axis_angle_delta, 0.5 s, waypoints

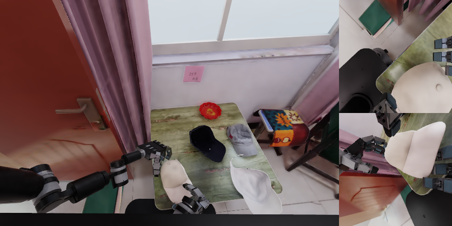R 297 -67 152, 80 59 -12, 39 -36 85, 82, tips -112 -51 139, -137 -145 136, -116 -167 112, -84 -181 126. L 426 77 142, -57 14 -81, 82 3 -57, 114, tips -111 41 144, -168 179 107, -136 197 129, -110 216 121. Base. Camera 43 -2 1077, 66 1 -75, 1 -100 0

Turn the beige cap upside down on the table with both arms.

right position: -0.1 0.5 -0.2; rotation: -0.87 -0.48 0.12 4.8; gripper: 7.4; thumb: 0.0 -0.2 -0.1; index: 0.5 0.5 0.1; middle: 0.5 0.6 0.1; ring: 0.5 0.7 0.0
left position: 0.0 0.0 0.0; thumb: 0.0 0.0 0.0; index: 0.0 0.0 0.0; middle: 0.0 0.0 0.0; ring: 0.0 0.0 0.0
base: 0.0 0.0 0.0
